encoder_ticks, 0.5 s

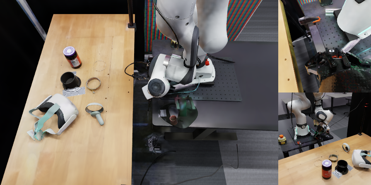R joints 15 7 29 -169 -30 141 3, 134 97 17, -18 -51 -84, -94 34 0, 39. Camera 237 600 904, 3 -45 -89, -100 -6 -1
2217,2131,2381,125,1711,3656,2079,39

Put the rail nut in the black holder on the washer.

2211,2142,2376,118,1688,3679,2089,39
